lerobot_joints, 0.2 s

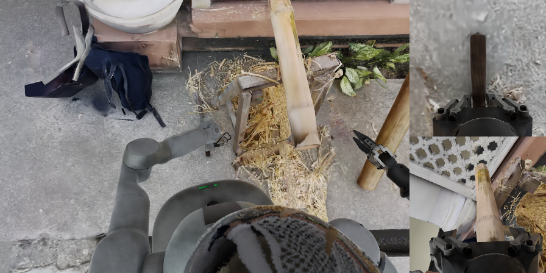R joints -161 63 106 125 120 -36 -41, 244 -418 600, 88 39 -26, -4 -50 -87, 95. L joints 7 -88 81 -48 49 -14 44, 464 -23 15, 20 0 -98, 2 100 0, 25. Camera 126 36 1263, 26 -4 -96, -16 -99 0
{"right_j1.pos": -161.1, "right_j2.pos": 63.4, "right_j3.pos": 106.5, "right_j4.pos": 125.0, "right_j5.pos": 119.6, "right_j6.pos": -35.6, "right_j7.pos": -40.9, "right_grip.pos": 99, "left_j1.pos": 7.4, "left_j2.pos": -87.7, "left_j3.pos": 81.1, "left_j4.pos": -47.7, "left_j5.pos": 48.9, "left_j6.pos": -14.2, "left_j7.pos": 44.3, "left_grip.pos": 26}

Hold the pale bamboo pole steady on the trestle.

{"right_j1.pos": -161.1, "right_j2.pos": 63.4, "right_j3.pos": 106.5, "right_j4.pos": 125.0, "right_j5.pos": 119.6, "right_j6.pos": -35.6, "right_j7.pos": -40.9, "right_grip.pos": 100, "left_j1.pos": 7.4, "left_j2.pos": -87.7, "left_j3.pos": 81.1, "left_j4.pos": -47.6, "left_j5.pos": 48.9, "left_j6.pos": -14.2, "left_j7.pos": 44.2, "left_grip.pos": 50}
